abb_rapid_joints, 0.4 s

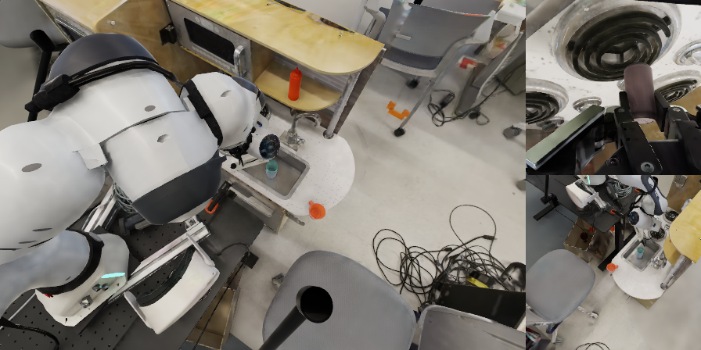R joints -38 58 30 -114 54 155 -126, 556 48 74, 19 68 -71, -85 47 23, 27. Camera 224 -361 888, 30 23 -92, 60 -80 0
MoveAbsJ [-38.4,57.7,30.2,-114.1,53.5,154.7,-126.5], vmax, fine, tool0;
g_MoveTo 27.1;

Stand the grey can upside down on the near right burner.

MoveAbsJ [-41.7,60.7,33.1,-114.1,50.4,157.9,-143.9], vmax, fine, tool0;
g_MoveTo 0.4;
